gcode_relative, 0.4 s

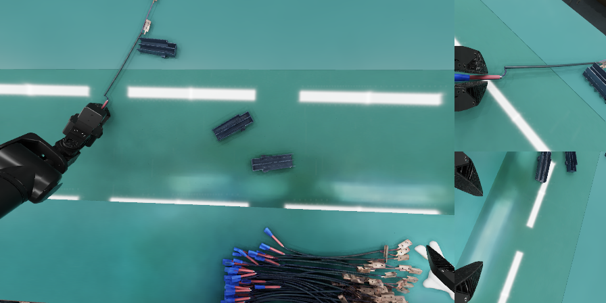R 273 -443 221, 53 23 -82, 38 -93 -1, 92. L 588 463 20, 66 11 -74, -49 -69 -53, 9. Camera 412 -5 725, 6 6 -100, 3 -100 -6

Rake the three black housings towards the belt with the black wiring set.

T2 G91 G1 X-21.5 Y1.9 Z0.2 A0.0 B0.1 C-8.4 S0.0
